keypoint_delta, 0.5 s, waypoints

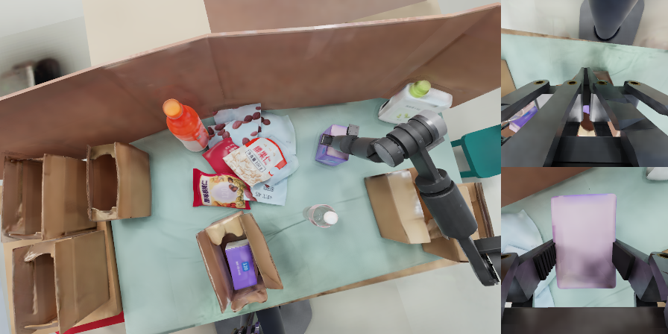R 271 769 166, 6 96 26, 97 0 -25, 59. L 8 675 -305, 20 98 8, -92 21 -34, 0. Camera 868, 0 99 12, 100 0 0

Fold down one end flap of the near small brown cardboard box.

R500500500507500498493500502 L489512527500500499500500499
